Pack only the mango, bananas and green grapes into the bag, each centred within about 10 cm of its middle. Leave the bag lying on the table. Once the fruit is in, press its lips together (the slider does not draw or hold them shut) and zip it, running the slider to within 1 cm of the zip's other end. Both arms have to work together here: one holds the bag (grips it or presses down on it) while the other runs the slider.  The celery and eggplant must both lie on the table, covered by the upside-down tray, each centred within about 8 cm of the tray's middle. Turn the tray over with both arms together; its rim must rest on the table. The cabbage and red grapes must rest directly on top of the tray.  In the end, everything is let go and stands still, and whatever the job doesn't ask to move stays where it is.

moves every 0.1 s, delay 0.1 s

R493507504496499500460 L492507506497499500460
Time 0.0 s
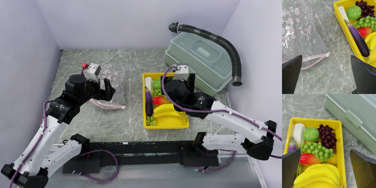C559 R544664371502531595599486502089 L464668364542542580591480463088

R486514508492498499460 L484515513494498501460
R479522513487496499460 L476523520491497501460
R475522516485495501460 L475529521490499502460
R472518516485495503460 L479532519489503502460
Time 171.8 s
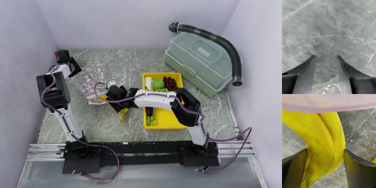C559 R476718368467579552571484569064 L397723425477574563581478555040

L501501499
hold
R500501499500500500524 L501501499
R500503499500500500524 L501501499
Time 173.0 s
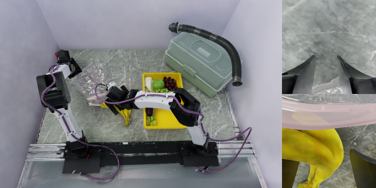C559 R476721367464579550569486571087 L398724424478576561581478555040

R529456479501486504500 L498497504
R525458483501486505500 L498498503
R519475488501490502500 L499499502
R516491492500494498500
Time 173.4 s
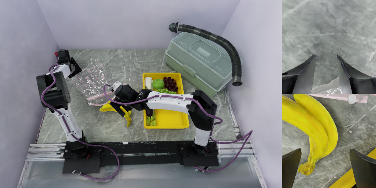C559 R482710362454576546561490579087 L398723425478575563581478555040

R512499495499497497500
R512501495499498496500
R512501496499498496500
R512501496499499496500
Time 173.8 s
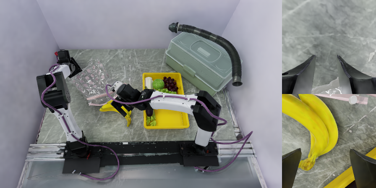C559 R483708361451575544558490581087 L398723425478574563581478555040

R512500497499499497500
R511499497
R508496498
R503496499
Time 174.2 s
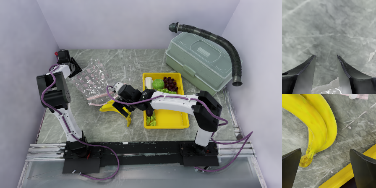C559 R486709360453577543557489582087 L398723425478574563581478555040

R500498499
hold
hold
hold
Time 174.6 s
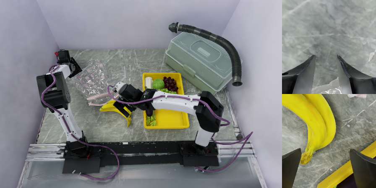C559 R486708360453577543557489582087 L398723425478574563581478555040

hold
R499500498503500504500
R499500497505500507500
R500500494509501513500
R497494495512501519500
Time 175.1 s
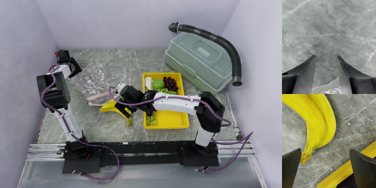C559 R488711359453577543557489582087 L398723425478574563581478555040

R491488495516501524500
R487483497517502526500
R484481501514502523500
R484480502514502523500
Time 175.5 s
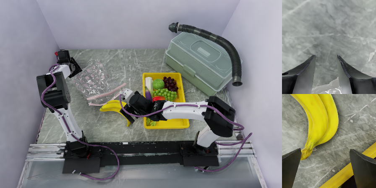C559 R491713355441563550558490581087 L398723425478574563581478555040

R486480501514503523500
R489483500512502519500
R489483500511502518500
R488480502511502517500
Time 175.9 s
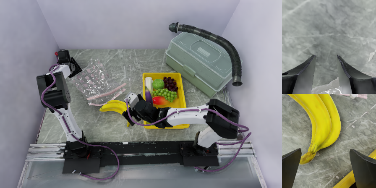C559 R490713354434552554559491580087 L398723425478574563581478555040

R491482502509502514500
R492484501507502510500
R492483503505502508500
R494486502504502506500
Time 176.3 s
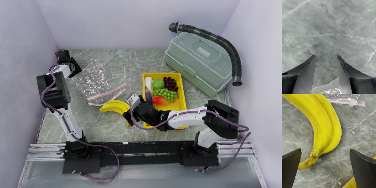C559 R489711354430543557560493579087 L398723425478574563581478555040

R495489501503501505500
R496490501503501505500
R496491501503501504500
R498495500
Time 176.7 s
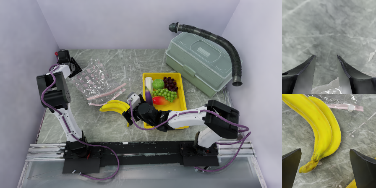C559 R488709355429540558561493579087 L398723425478574563581478555040

hold
hold
R502503500
R501503500
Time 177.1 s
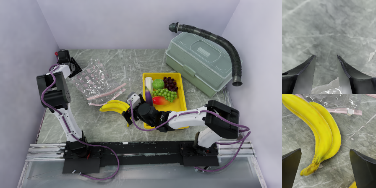C559 R487708355429537560562493578087 L398723425478574563581478555040

R501502500
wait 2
R495509505499498495500
R490516511499497491500
R484525517499496486500
R479529520498495484500
R483522517498495487500
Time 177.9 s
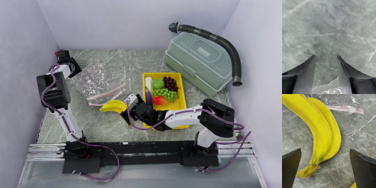C559 R485712357431542559560488579087 L398723425478574563581478555040

R486520512499495490500
R489518509499496493500
R490514507499497495500
R490515508498498497500
